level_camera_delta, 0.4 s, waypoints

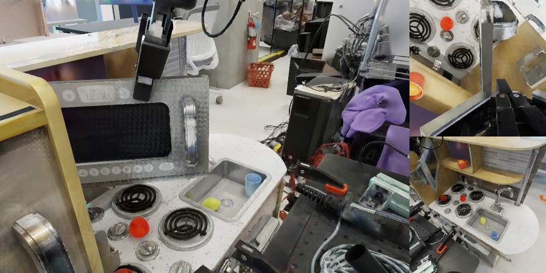R -81 129 361, -29 96 -4, 15 0 -99, 0. Camera 524, 0 48 88, 100 0 0

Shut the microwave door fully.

R478515555500530513501
